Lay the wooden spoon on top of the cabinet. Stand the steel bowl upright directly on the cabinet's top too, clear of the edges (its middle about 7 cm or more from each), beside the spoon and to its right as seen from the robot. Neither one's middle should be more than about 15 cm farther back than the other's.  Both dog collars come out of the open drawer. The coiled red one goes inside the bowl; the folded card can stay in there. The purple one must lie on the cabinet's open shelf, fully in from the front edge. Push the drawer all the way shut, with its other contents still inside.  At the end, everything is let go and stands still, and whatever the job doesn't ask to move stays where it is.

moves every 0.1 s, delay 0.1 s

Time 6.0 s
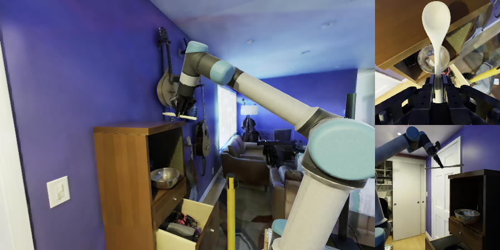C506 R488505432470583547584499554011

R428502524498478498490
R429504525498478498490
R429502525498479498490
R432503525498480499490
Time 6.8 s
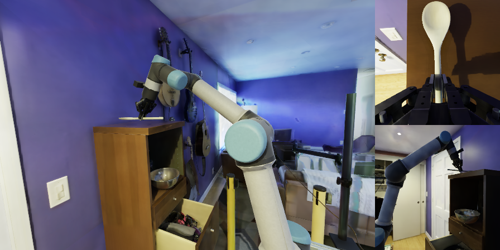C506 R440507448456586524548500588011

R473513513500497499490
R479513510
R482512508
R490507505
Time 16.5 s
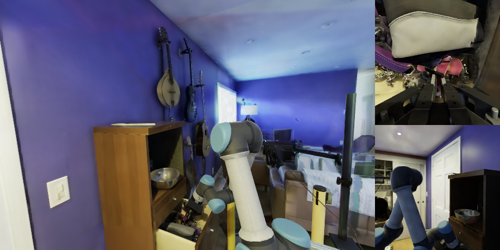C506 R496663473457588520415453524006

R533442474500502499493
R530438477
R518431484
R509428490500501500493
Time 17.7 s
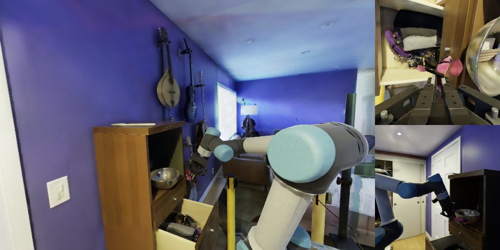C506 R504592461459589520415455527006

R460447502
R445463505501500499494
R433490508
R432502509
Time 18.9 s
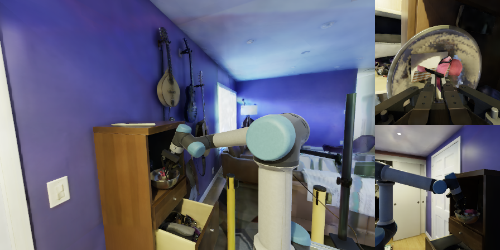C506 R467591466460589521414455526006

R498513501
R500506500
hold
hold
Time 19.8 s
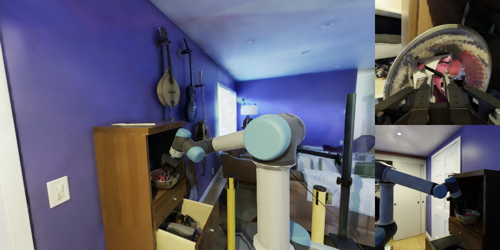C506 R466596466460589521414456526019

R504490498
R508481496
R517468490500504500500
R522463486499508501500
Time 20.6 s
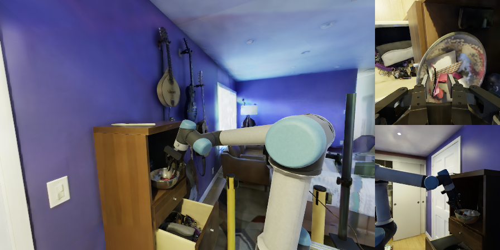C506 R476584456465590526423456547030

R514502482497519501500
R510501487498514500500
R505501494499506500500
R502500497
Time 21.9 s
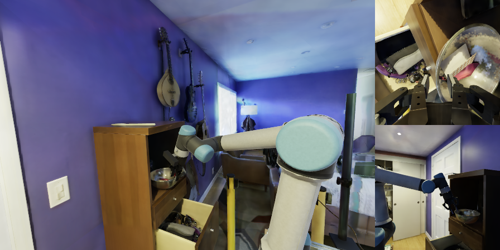C506 R479591452471591531437458565030

R496512503
R498508502
R499503500500500500470
R500502500500500500470
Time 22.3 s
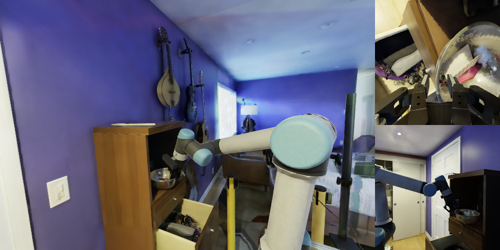C506 R478595453471591531437458565029

R500502500500500500471
R500501500500500500487
R500501500500500500490
R500501500500500500490
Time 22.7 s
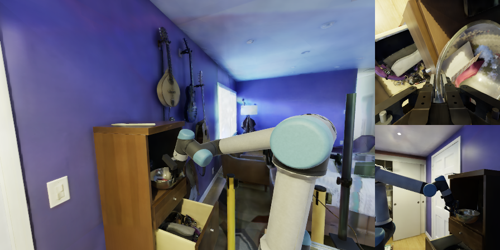C506 R478595453471591531437458565010

R500501500500500500490
hold
R504492499
R507484497499501500490
R520472494500506500490
R530467493500510500490
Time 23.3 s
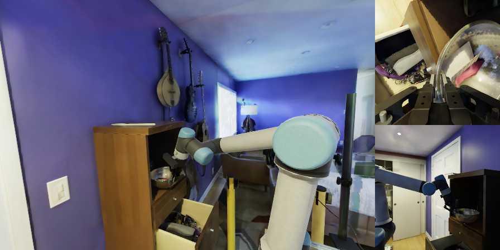C506 R479593452471591530437458566010

R545461491501515500490
R552460490500518500490
R555455489501519501490
R554453489501519501490
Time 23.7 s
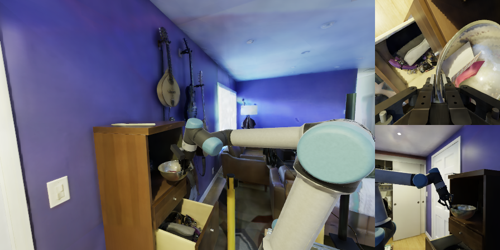C506 R494581448478591534450459576010

R547446491501516501490
R542441492501514501490
R531435495501510501490
R525432496501508500490
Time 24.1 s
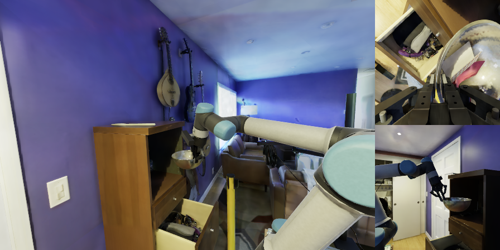C506 R510563444484591538465459584010

R516429498501504500490
R512428499
R508429500
R507428500
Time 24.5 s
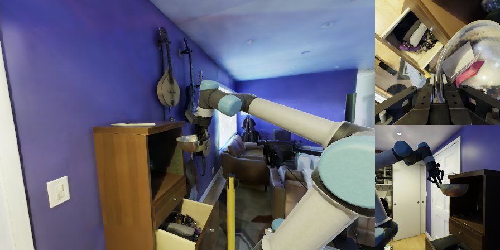C506 R516538443486591539469458585010

R506429500
R506429501
R497432505500497500490
R488433510500494500490
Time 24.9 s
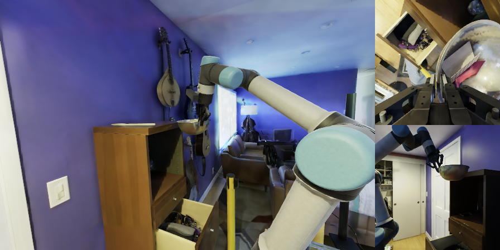C506 R517514443486591539469458585009

R469446519500488501490
R456458524501485501490
R444478529501481501490
R440489529501480500490
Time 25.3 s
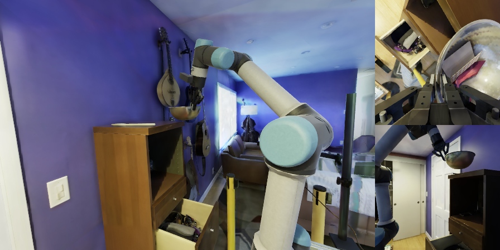C506 R506496450480591537457458580009

R440498530500480500490
R442499528500481500490
R452502523500485500490
R460505519500487500490
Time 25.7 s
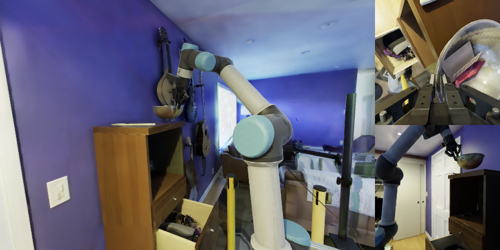C506 R486495461472591531439458568009

R473510512500492500490
R480513509500495500490
R488515504
R491512502
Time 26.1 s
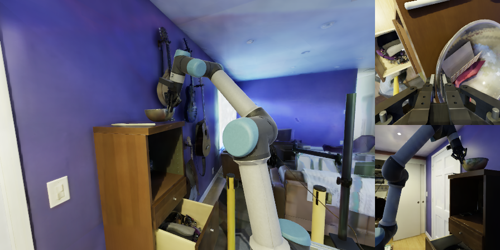C506 R476499466470591528433459562009

R495507500
R498501499
R500498498
R500498498
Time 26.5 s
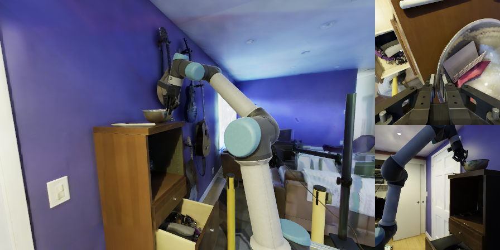C506 R474502467469591528433459562010

R500498498
R500498498
hold
R501499499500499500518
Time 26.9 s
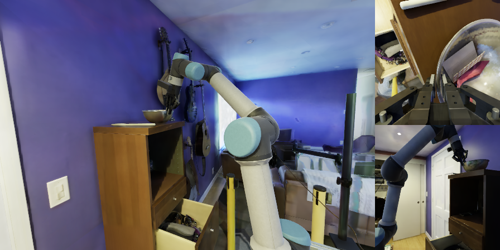C506 R474501467469591528433458561010

R501499499500499500518
R501499499500500501518
R501499500500501501508
R503493499501500501500
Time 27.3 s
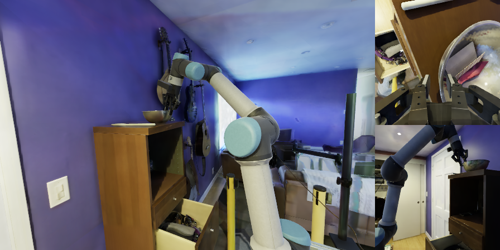C506 R474501467469591528433458561027

R505487497501500501500
R507479495502500503500
R508476495501500504500
R508480497501500503500
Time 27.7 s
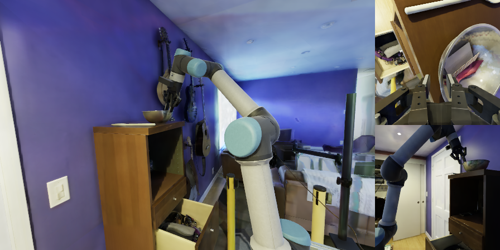C506 R476496465467590529434456560027

R506485498
R503494500
R501498502
R500502503
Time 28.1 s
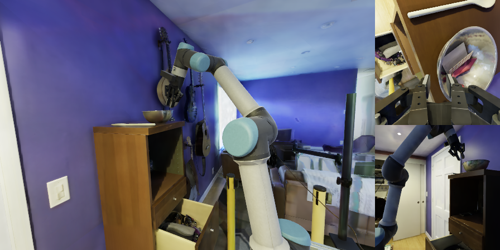C506 R477491463465589530434454560027

R500501503
R500501503
R500501503
R500502502
hold
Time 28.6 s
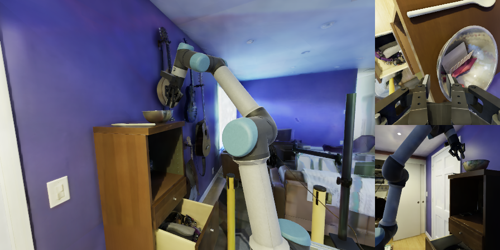C506 R477491463465589530434454560027

hold
hold
hold
R510504497499503501513
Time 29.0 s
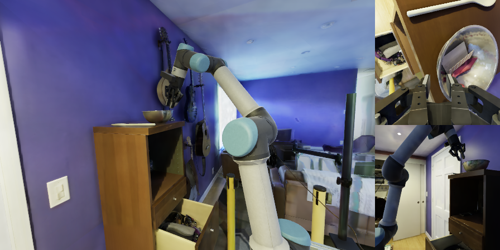C506 R477491464465589530434454560027

R520509493497506502513
R537523487493513503513
R545532484491517504500
R548548484489522504500
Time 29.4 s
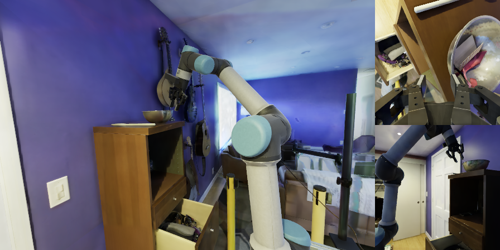C506 R485497461466590528442456569041

R543556486489524504500
R530568492489524504500
R521572496490524504500
R511575501491522503500
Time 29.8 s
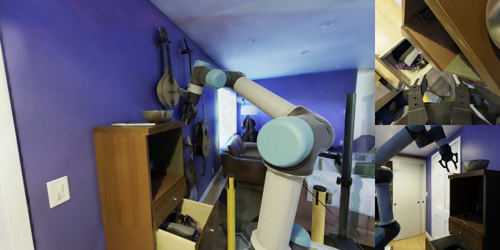C506 R499518457469592525467465588041

R507575503491522503500
R505576504491521502500
R505577504491522503500
R505577504491521502500
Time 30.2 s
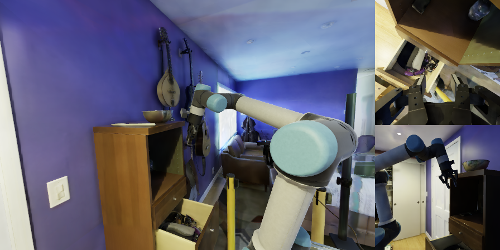C506 R502546458473594522493475597041

R505577504492521502500
R505577504491521502500
R505577504491522502500
R505577504491522503500
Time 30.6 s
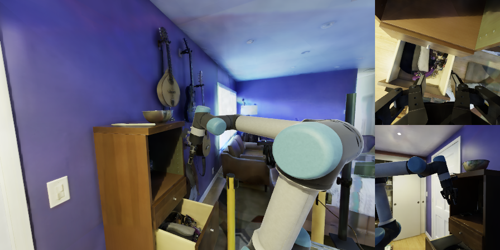C506 R503573460475595519520486597041

R504578504491521502500
R505579504492521502500
R504578505492520502500
R504579505494519502500
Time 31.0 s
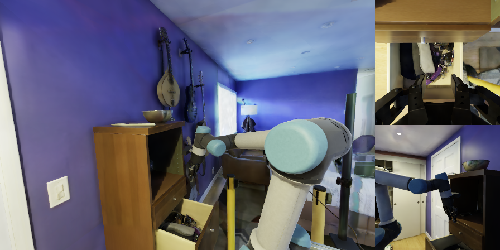C506 R505601461477596515545497589041

R503580505494518501500
R502580505496517500500
R502579505497516500500
R502579506499515499500
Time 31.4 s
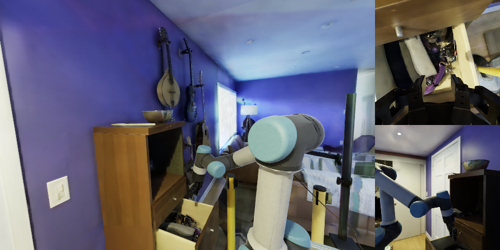C506 R506629463478597515564503577041

R501579505499514498500
R500573504500512498500
R500567503500510498500
R500548501501507499500
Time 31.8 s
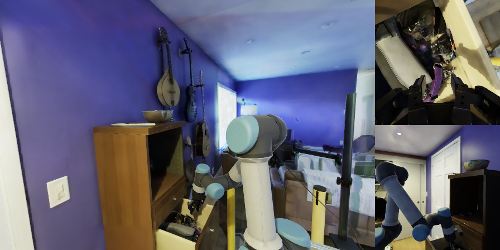C506 R506655466482597518576502565041

R500536500500505499500
R499517497
R499509497
R499501496
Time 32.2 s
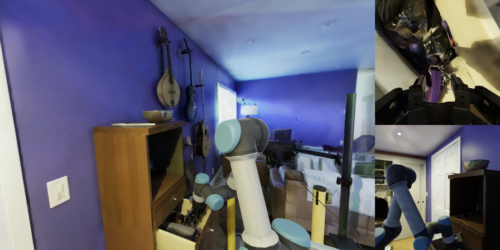C506 R507667467484597519580501559041

R499501497
R499501497
R499501497
R499501498
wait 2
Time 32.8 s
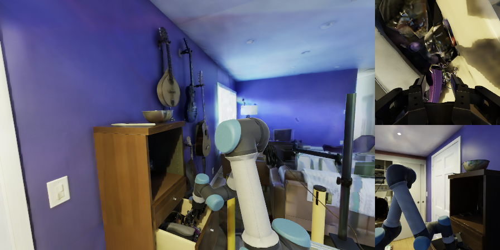C506 R506667466484597519580501560041

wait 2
R500501500
R500502500
R500503501
R500503501
R500503501499500500500
R500502501
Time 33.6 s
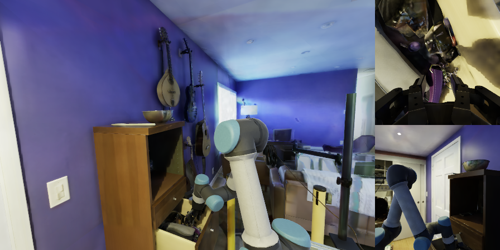C506 R506668466485597519580501560041

R500502501
R500502502
R500503502
R500503502499500500500
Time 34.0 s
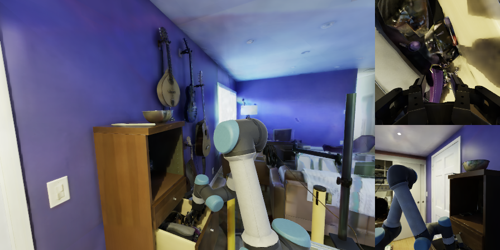C506 R506669466485597518580502560041

R500503502
R500502503
R501502503
R501502503499501501500
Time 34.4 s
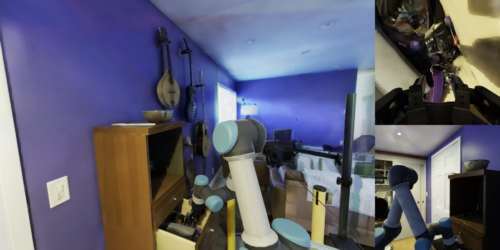C506 R506670466485597517580502560041

R501502503
R501502503
R501502503
R501502503499500500500
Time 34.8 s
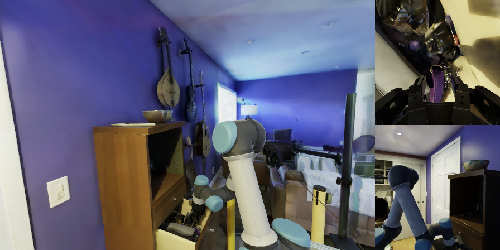C506 R506670466484597516580503560041

R501503504
R501503504
R501502504
R501502503
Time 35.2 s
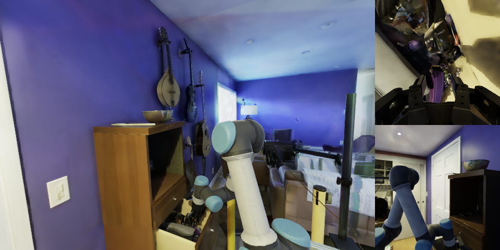C506 R506672467484598515580503560041

R501502504
R501503503499501500500
R501502503
R501502503
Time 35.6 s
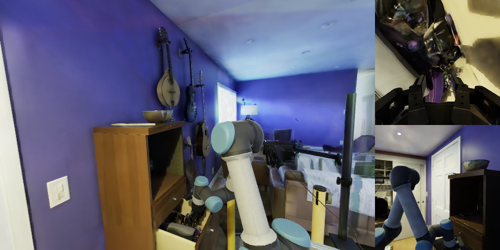C506 R506672467484598515580504560041

R501502504
R501502504499501501500
R501502504
R501502503
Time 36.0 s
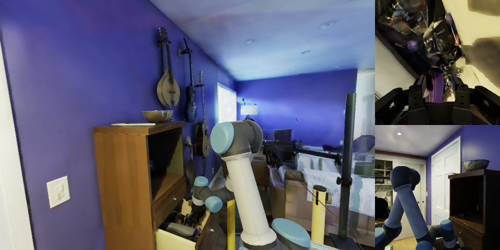C506 R506673467484598514580504560041

R501503503
R501502503
R501503503
R500502503
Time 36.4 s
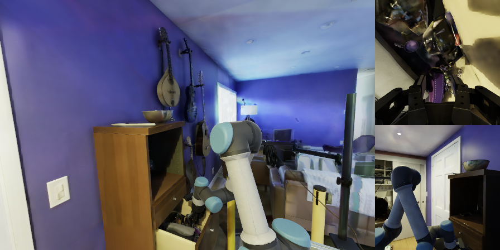C506 R505674467484598514580505560041

R500503503
R500502503
R500502503
R500502503
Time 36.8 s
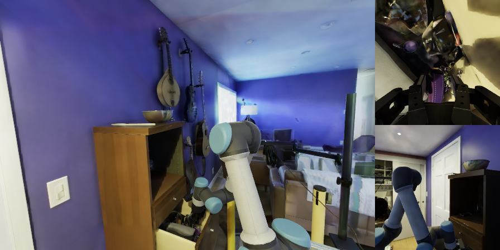C506 R505675468484598514580505560041

R500502503
R500502503
R500502503
R500502502
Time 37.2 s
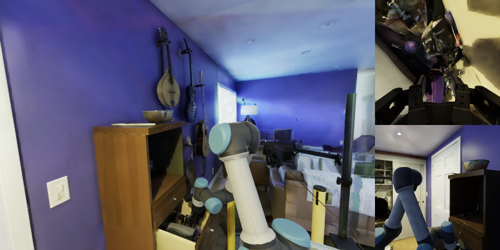C506 R505676468484598514580505560041

R500503502
R500502502
R500503502
R500502502
